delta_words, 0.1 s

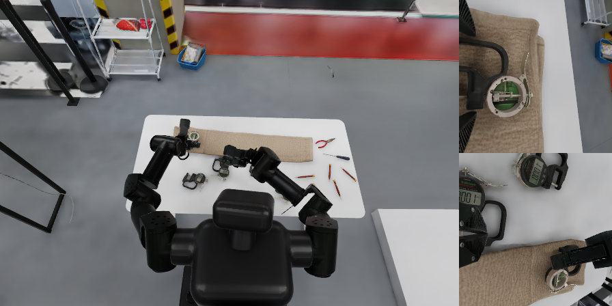R -18 1239 675, -59 74 33, 19 -27 94, 0. L -220 1276 806, -1 82 58, 99 9 -11, 95. Camera 1304, 1 86 50, 100 -1 0

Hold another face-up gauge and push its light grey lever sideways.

R right 0 tipaway 0 L up 3 away 2 tipaway 0 close 1
